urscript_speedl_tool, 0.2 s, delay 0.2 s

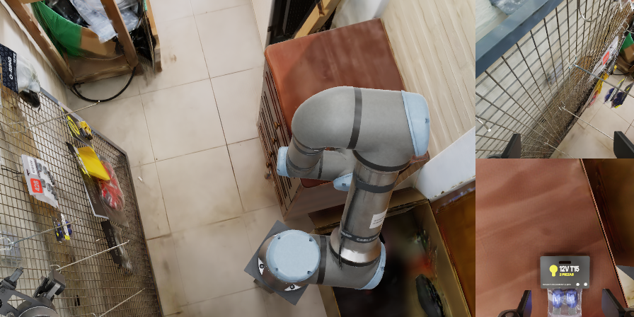R 293 1713 437, 1 100 0, -9 0 -100, 69. L -392 1152 12, -39 88 29, 58 -1 82, 87. Camera 1764, 0 97 24, 100 0 0

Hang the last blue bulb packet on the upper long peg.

speedl(in_tool([0.001, -0.001, 0.052, 0.00, 0.00, 0.00]), a=5) # right
rq_move(53) # right
speedl(in_tool([0.000, 0.000, 0.000, 0.00, 0.00, 0.00]), a=5) # left
rq_move(1) # left
